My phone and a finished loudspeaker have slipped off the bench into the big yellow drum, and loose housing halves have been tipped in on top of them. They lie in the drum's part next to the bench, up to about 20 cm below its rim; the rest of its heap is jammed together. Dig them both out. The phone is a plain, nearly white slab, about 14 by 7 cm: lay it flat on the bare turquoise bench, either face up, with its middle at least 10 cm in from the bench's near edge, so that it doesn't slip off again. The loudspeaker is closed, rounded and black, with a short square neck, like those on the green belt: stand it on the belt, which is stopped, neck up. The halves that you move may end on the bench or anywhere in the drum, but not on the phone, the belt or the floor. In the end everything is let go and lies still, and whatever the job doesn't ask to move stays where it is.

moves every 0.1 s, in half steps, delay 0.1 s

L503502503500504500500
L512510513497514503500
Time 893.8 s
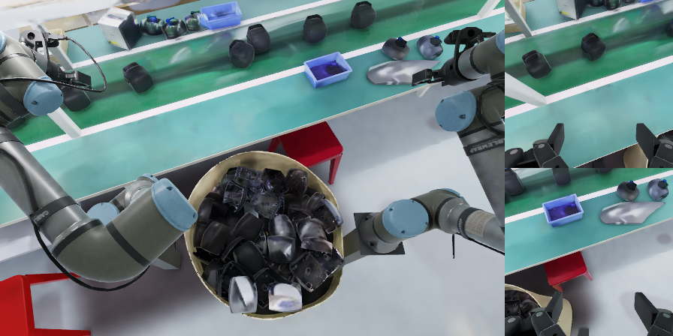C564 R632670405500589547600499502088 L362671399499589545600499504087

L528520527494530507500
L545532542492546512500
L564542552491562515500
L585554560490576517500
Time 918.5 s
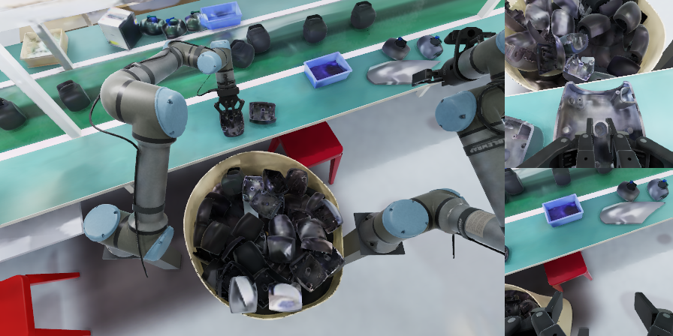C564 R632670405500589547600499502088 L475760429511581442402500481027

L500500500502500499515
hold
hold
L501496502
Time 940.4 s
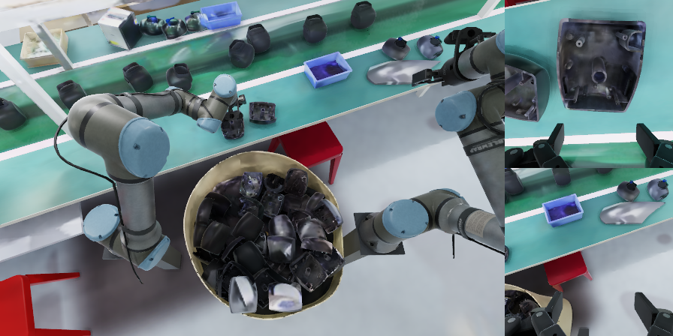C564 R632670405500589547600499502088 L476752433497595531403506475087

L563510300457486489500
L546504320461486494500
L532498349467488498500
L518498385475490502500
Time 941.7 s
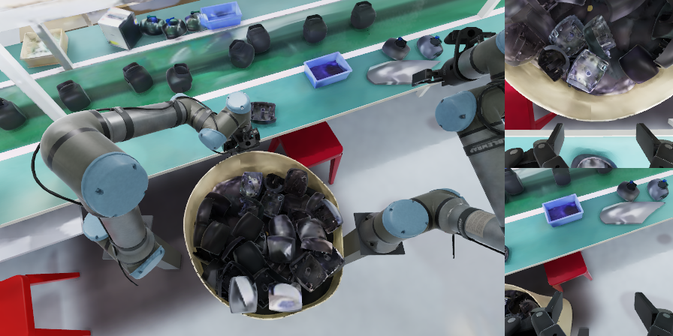C564 R632670405500589547600499502088 L488755390501600499407500464087

L533652485486502482500
L532674472483502479500
L525674460482502477500
L517656452483502479500
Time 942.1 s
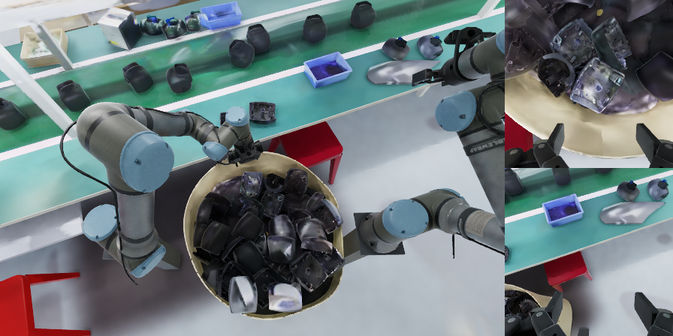C564 R632670405500589547600499502088 L494784386513598489407509464087

L510622455486502482500
L504580468491500489500
L500536485496500495500
L500510496
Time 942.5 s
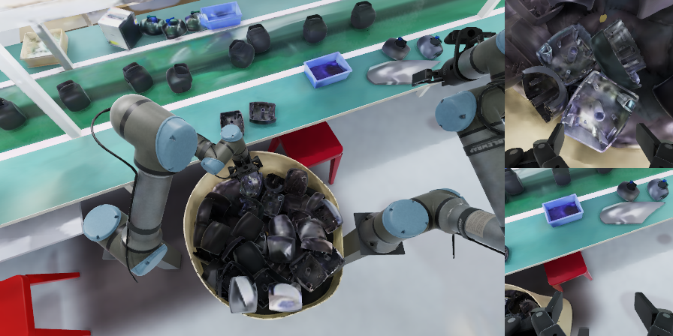C564 R632670405500589547600499502088 L495800380522596483408514464087

hold
hold
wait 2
L502512499499500498460
L505524496499500498460
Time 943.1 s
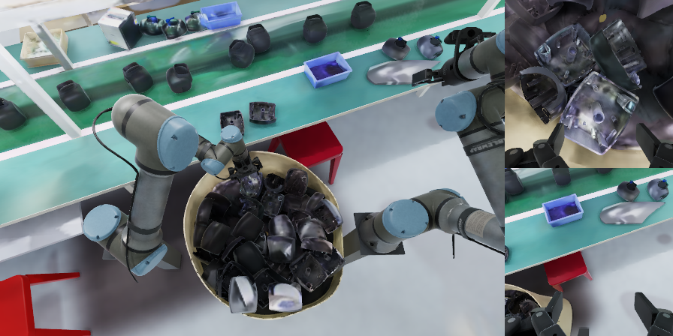C564 R632670405500589547600499502088 L495801380521596483408514464087

L507532495501500497460
L507532495501500497473
L507528495501500497489
L506530493
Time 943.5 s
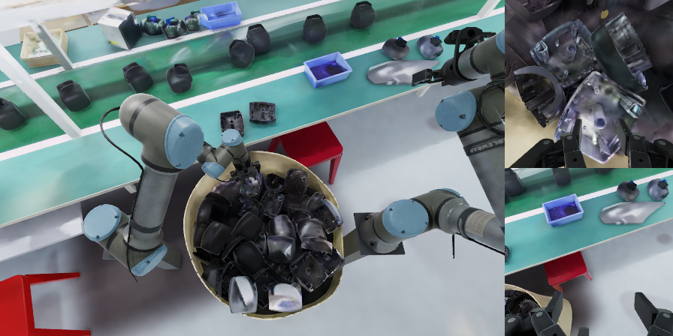C564 R632670405500589547600499502088 L496807379523596483408516464043

L506530493501498497500
L507532495
L507532495500500496500
L507528495
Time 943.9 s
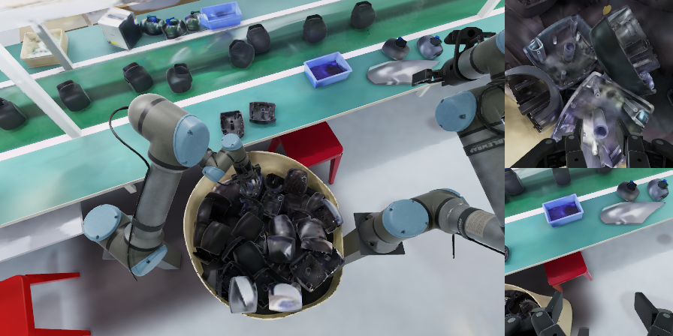C564 R632670405500589547600499502088 L497812378525596484408517464043

L504516498501500497460
L502506499502500499460
L499500498500500500460
L499502498500500500474
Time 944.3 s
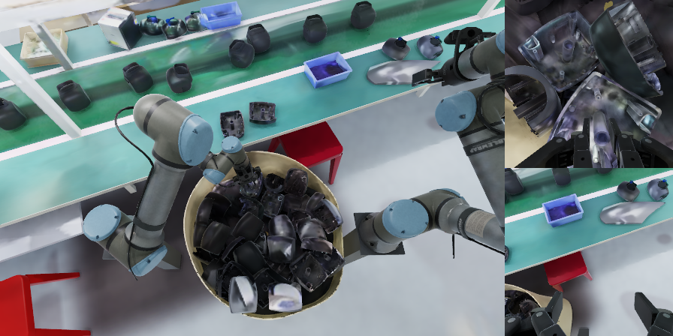C564 R632670405500589547600499502088 L498814378526595484409519464018

L499500498500500500482
L500500500500500500482
L497500499498500501482
hold
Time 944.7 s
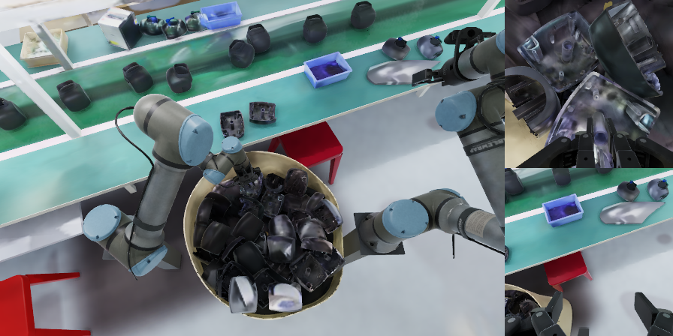C564 R632670405500589547600499502088 L498814378525595484409518464018

hold
hold
hold
L500488500
L500476500
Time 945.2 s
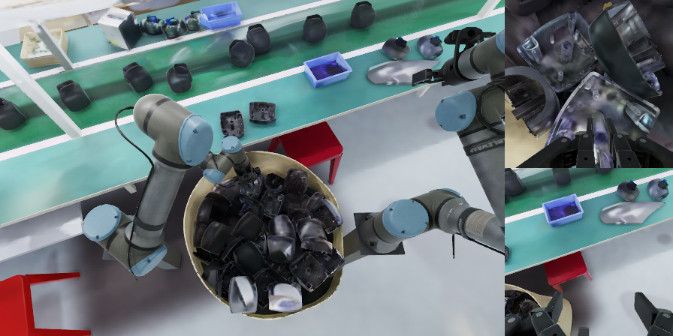C564 R632670405500589547600499502088 L498814378525595483409518464018

L501466502
L501466502
L501466502
L500466500
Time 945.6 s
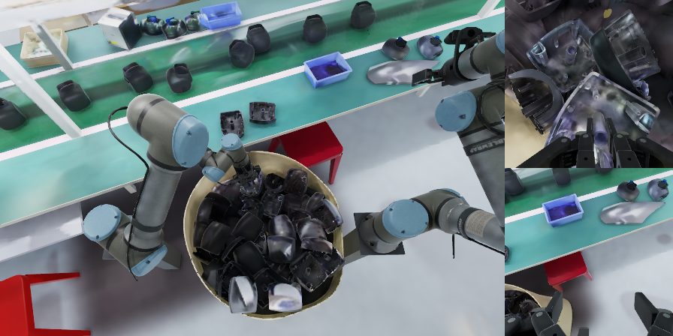C564 R632670405500589547600499502088 L498808378525595483409518464018

L500466500
L500466500
L503476501
L503476501
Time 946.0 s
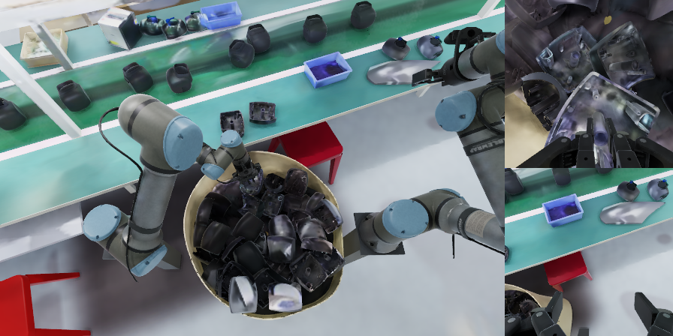C564 R632670405500589547600499502088 L498802378525595483409518464018

L501474502
L501464502
L500466500
L500466500
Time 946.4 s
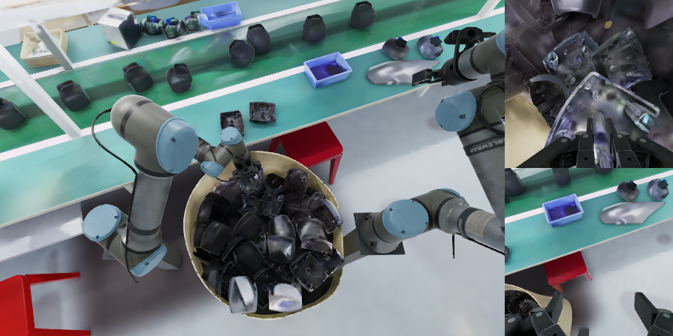C564 R632670405500589547600499502088 L498797378525595483409518464018

L501466502
L501466502
L501466502
L501476502
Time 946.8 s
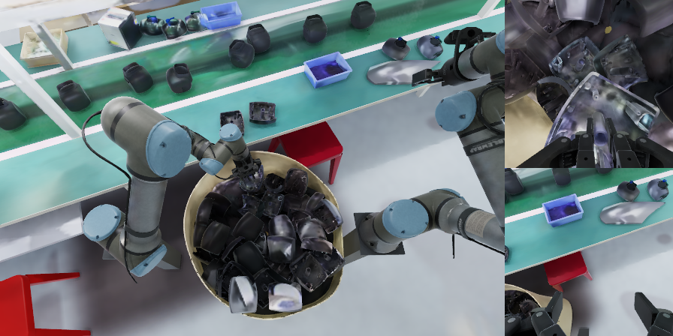C564 R632670405500589547600499502088 L498791377525595483408518464018

L501486502
L501496502
hold
hold
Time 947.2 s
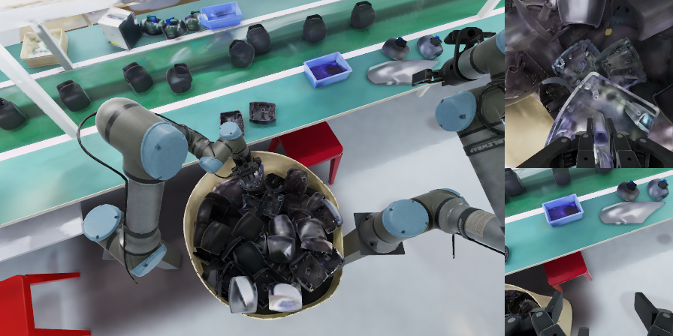C564 R632670405500589547600499502088 L498790377525595483409518464018

hold
L500490506
L499464520
L496424538
L489384552
L478352557
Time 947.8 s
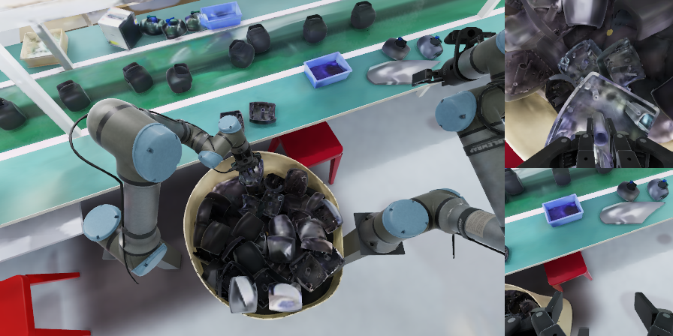C564 R632670405500589547600499502088 L497779383525595483409518464018

L467330552
L458316541
L450314527
L446324511
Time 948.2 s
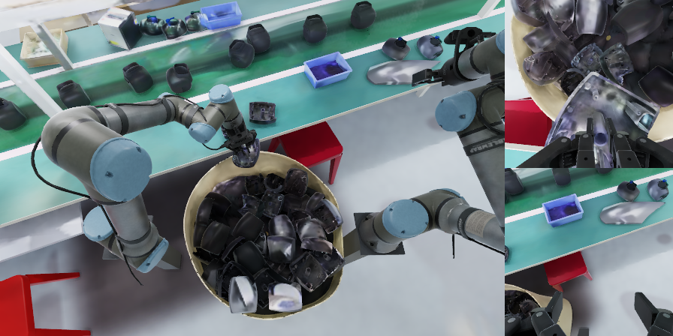C564 R632670405500589547600499502088 L490747390525595483409518464018

L448346500
L458380491
L473424492
L487466494
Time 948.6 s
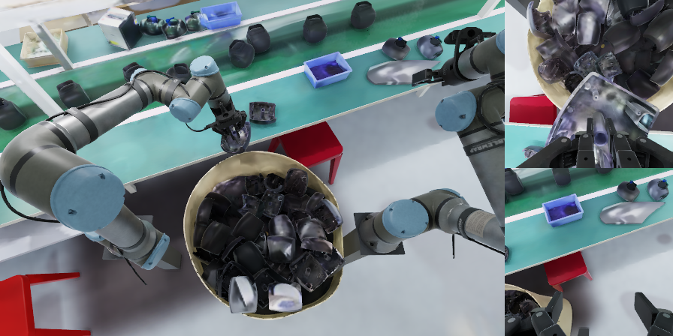C564 R632670405500589547600499502088 L482723390525595483409518464018

L497490499
hold
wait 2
L481522523506500504490
L429574574514500514490
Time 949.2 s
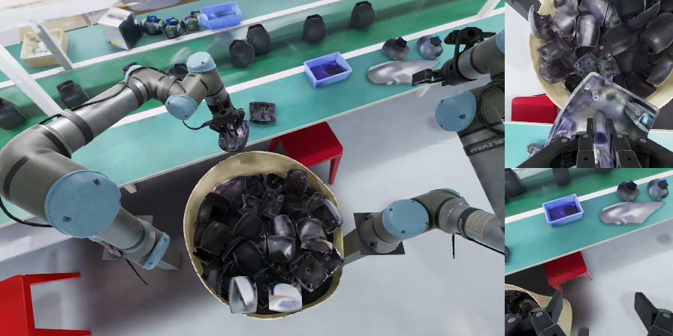C564 R632670405500589547600499502088 L481722390525595484409518464018

L357636627522498528490
L305666646523498536490
L297654621519498537490
L347606575511498528490
